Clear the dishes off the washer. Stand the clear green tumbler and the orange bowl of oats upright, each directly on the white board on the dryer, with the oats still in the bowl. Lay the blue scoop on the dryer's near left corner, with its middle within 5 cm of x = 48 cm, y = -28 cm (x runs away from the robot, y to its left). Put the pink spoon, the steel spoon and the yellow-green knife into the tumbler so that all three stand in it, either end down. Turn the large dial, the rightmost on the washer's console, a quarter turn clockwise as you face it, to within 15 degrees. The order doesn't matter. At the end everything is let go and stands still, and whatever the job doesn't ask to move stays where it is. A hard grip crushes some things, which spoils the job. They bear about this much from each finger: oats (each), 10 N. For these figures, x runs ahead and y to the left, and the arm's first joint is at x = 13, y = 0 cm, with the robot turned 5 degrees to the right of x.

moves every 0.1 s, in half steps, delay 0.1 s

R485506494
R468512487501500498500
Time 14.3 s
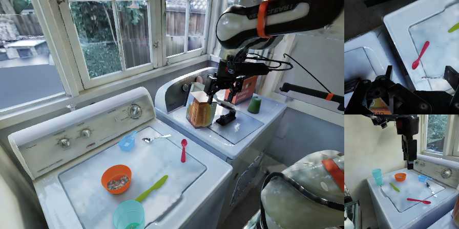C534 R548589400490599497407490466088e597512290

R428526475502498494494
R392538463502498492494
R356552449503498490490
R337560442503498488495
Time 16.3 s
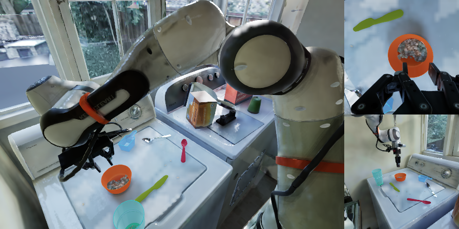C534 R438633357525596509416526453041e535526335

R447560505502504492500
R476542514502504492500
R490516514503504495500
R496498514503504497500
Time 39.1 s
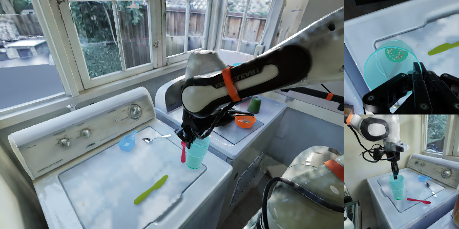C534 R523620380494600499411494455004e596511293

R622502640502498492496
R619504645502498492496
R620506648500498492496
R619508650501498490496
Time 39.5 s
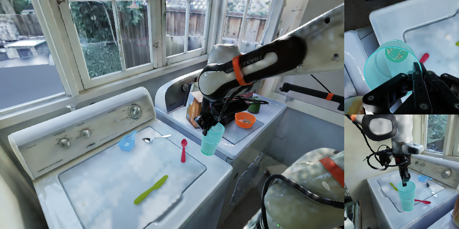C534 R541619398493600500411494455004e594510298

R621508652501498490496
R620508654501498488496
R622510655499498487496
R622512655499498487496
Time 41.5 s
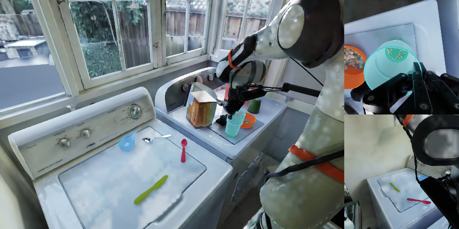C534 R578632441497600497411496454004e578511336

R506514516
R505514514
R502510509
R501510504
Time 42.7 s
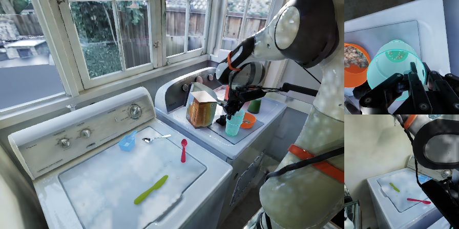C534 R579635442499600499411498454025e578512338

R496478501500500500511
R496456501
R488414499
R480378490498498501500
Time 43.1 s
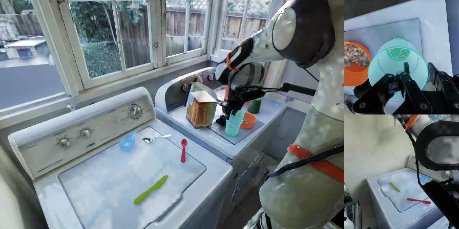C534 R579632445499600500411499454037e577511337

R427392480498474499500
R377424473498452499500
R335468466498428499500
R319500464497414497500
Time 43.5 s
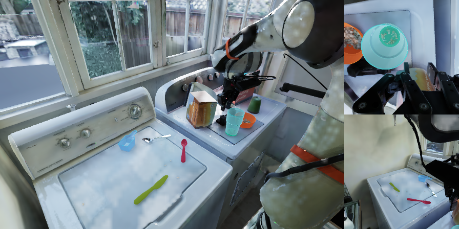C534 R564620444496600500422497438037e577510334

R320514469495404497500
R325518474497398497500
R329518483496394499506
R329518488496390499506
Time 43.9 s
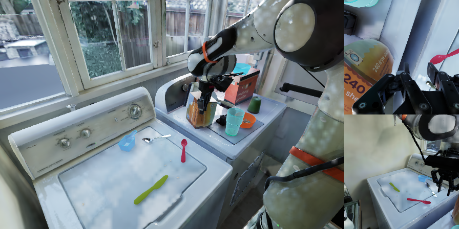C534 R535623440497600499463498407038e571512335

R331516490496388499506
R330516492496388499500
R328514492496388501500
R326514493496388501500
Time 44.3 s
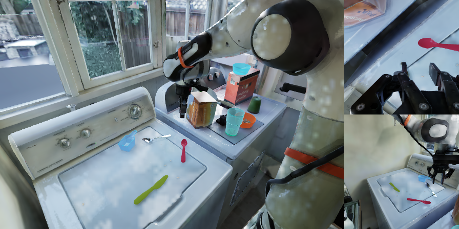C534 R508627437498600497520498402043e562515341

R323514494494388498500
R320516493494390498500
R319516497497396497500
R318518499499400498500
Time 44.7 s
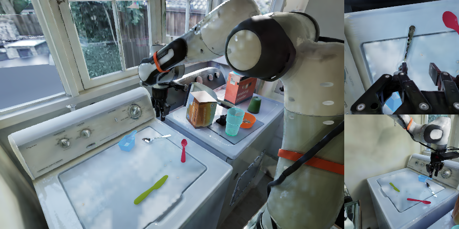C534 R480630434497600494569498428043e551523349

R335524504499410496505
R350530505500420494505
R385540511500444494500
R414550512502464494500
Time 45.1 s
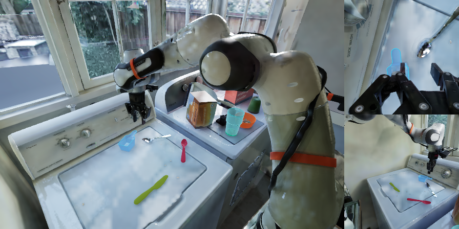C534 R456635432498600493593499462049e540533356

R453544514502482492500
R478532513504490493500
R493512511504494493500
R500494506503496495500
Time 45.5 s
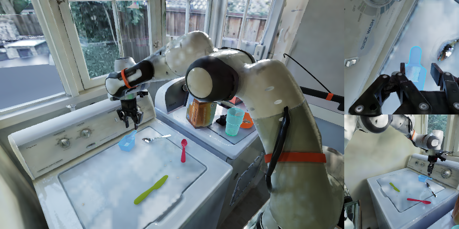C534 R450643433499600492595498469049e534541360

R501486504503498495500
R503482503503498495500
R503484503503498495500
R504486501504498493500
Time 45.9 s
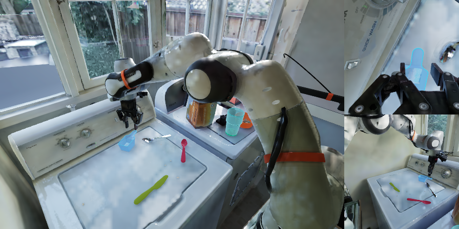C534 R449643434499600492595498469049e534542360

R504488499503498495500
R503492497
R503496497
R504496499
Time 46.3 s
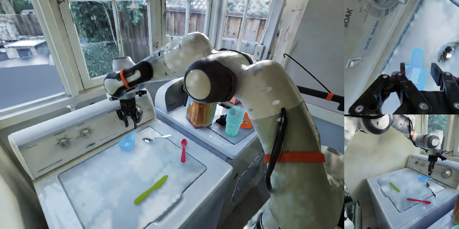C534 R449642434501600493596497471049e534542360

R504496499
R504496501
R504498499
R504498499
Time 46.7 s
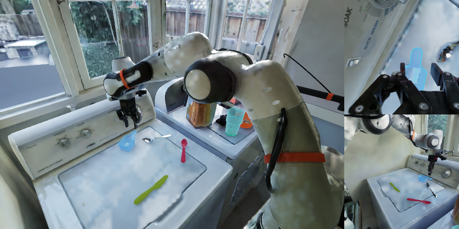C534 R450642434501600493595497470049e534542360

hold
hold
hold
hold
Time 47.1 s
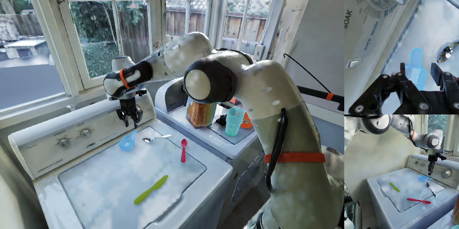C534 R450641434502600494595497470049e534542360

R503500497
R503502497
R503502497
hold
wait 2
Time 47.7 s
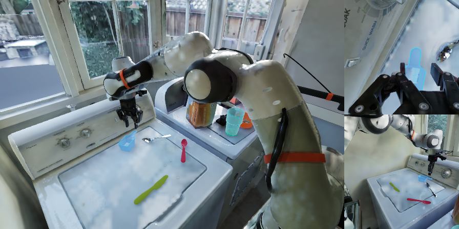C534 R450642434502600494595496470049e534542359

hold
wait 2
R496514501502506499500
R496528501504510499500
R494556500506510500500
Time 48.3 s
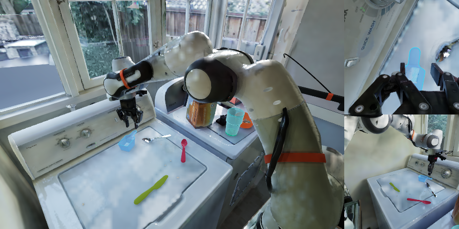C534 R451642433502600494595496468049e534542359

R493580502506508500500
R495580505506506500500
R494574509
R491552510504502501488
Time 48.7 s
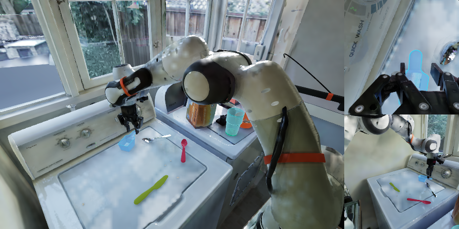C534 R451652432503600495593496465049e532543359

R489532511502500501488
R489518511502500501474
R489512511503500503485
R488512513503500503473
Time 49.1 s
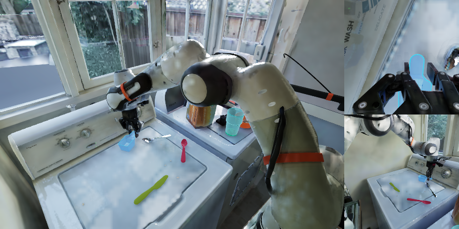C534 R451654432503600495593495464026e532544360

R489512511503500503483
R489512510502500501479
R489512510502500501481
R489512510502500501481
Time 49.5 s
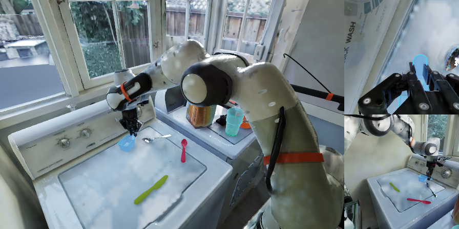C534 R451654432503600496593496464019e532544360

R489512510502500501481
R491498510
R492484508
R492452506
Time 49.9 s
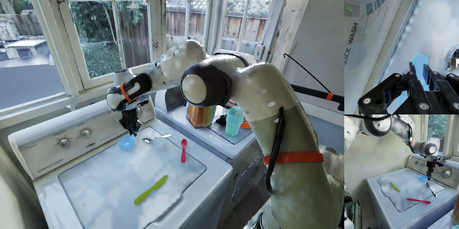C534 R451654433503600496593496464019e532544360

R495420505
R498414499
R504416493
R507438489
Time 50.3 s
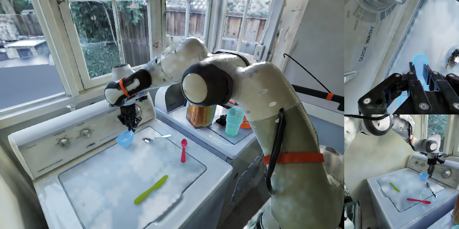C534 R449646435501600498593498464019e532543359

R507460488
R508476486
R508484486
R507484488
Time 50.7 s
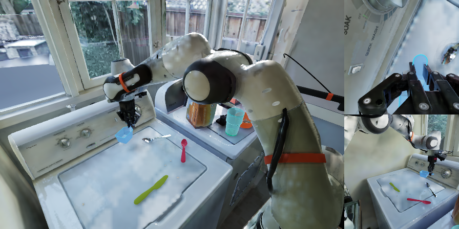C534 R449643435501600498593498464019e533542359

R507484488
R507484489
R504486493
R502490494
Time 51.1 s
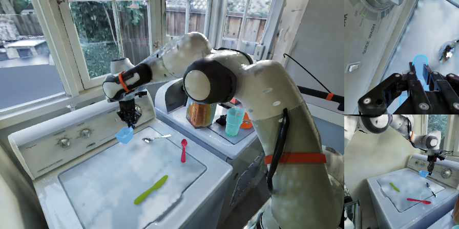C534 R450642434503600497593496464019e533541358

R501496498
hold
R502504501
R501504502
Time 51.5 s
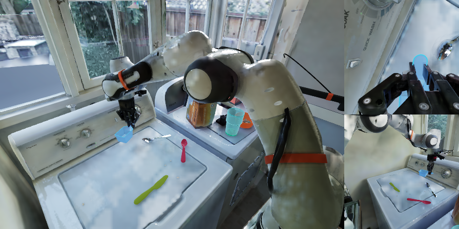C534 R450641433503600497593496464019e533541358

R502504501
R500504500
R500504500
R500504500
